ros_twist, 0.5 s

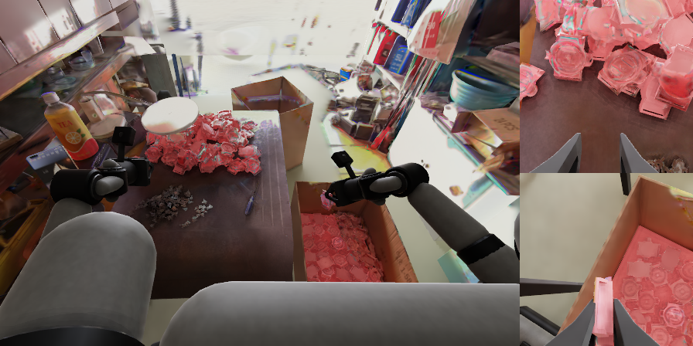R 503 -154 379, 46 39 -80, 44 -88 -18, 11. L 524 374 467, 80 -5 -59, -5 -100 1, 27. Base. Camera 62 57 928, 69 0 -72, 1 -100 1

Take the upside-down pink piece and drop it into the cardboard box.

right_twist: {linear: {x: 0.009, y: -0.062, z: -0.106}, angular: {x: -0.17, y: -0.07, z: -0.13}}
right_gripper: {position: 0.000}
left_twist: {linear: {x: 0.059, y: 0.071, z: -0.016}, angular: {x: -0.02, y: 0.28, z: 0.28}}
left_gripper: {position: 0.028}
cmd_vel: {linear: {x: 0.000, y: 0.000}, angular: {z: 0.000}}
